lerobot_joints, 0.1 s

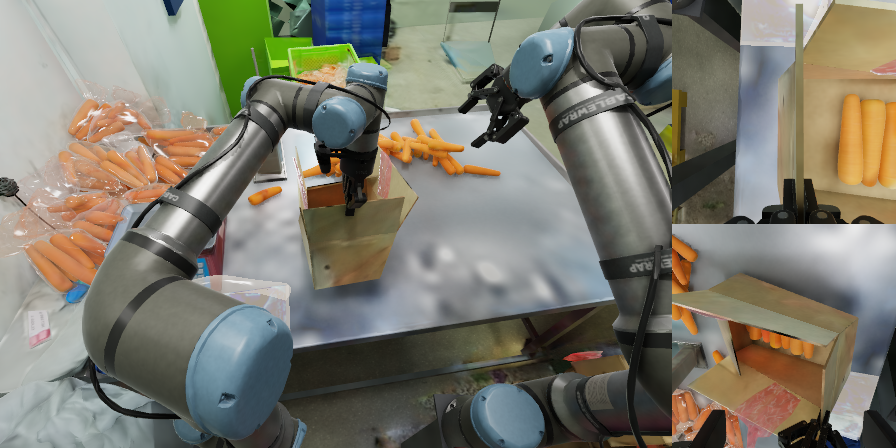R joints -79 -83 -72 -98 116 93, 465 -230 560, 17 46 -87, -96 -14 -26, 88. L joints -111 -96 -76 -108 91 -124, 404 11 372, -16 10 -98, 96 23 -13, 6. Camera -112 24 935, 64 3 -77, 3 -100 -1
{"right_j1.pos": -78.9, "right_j2.pos": -83.1, "right_j3.pos": -72.1, "right_j4.pos": -97.7, "right_j5.pos": 115.8, "right_j6.pos": 93.2, "right_grip.pos": 100, "left_j1.pos": -111.0, "left_j2.pos": -95.9, "left_j3.pos": -76.4, "left_j4.pos": -108.4, "left_j5.pos": 90.8, "left_j6.pos": -124.3, "left_grip.pos": 7}

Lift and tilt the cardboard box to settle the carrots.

{"right_j1.pos": -78.9, "right_j2.pos": -83.1, "right_j3.pos": -72.1, "right_j4.pos": -97.7, "right_j5.pos": 115.8, "right_j6.pos": 93.2, "right_grip.pos": 100, "left_j1.pos": -112.4, "left_j2.pos": -93.6, "left_j3.pos": -80.4, "left_j4.pos": -105.1, "left_j5.pos": 91.7, "left_j6.pos": -125.8, "left_grip.pos": 0}
